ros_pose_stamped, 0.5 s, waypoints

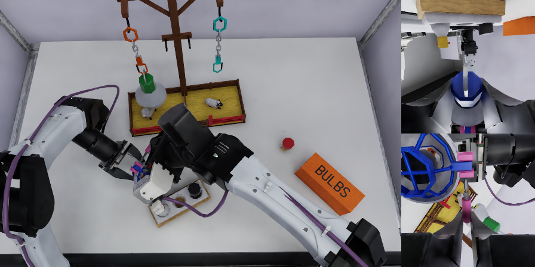R 311 82 217, 13 71 -69, 37 61 70, 11. L 267 125 126, -40 -70 -58, 85 -53 5, 36. Camera 68 -35 899, 37 2 -93, 0 -100 -2
right_pose: {position: {x: 0.3108, y: 0.0820, z: 0.2172}, orientation: {x: -0.201, y: -0.897, z: -0.393, w: 0.015}}
right_gripper: {position: 0.0110}
left_pose: {position: {x: 0.2667, y: 0.1252, z: 0.1259}, orientation: {x: 0.783, y: 0.423, z: -0.388, w: 0.241}}
left_gripper: {position: 0.0360}

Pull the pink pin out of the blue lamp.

right_pose: {position: {x: 0.3257, y: 0.0726, z: 0.2234}, orientation: {x: -0.191, y: -0.898, z: -0.396, w: 0.010}}
right_gripper: {position: 0.0000}
left_pose: {position: {x: 0.2667, y: 0.1252, z: 0.1259}, orientation: {x: 0.783, y: 0.422, z: -0.388, w: 0.241}}
left_gripper: {position: 0.0000}
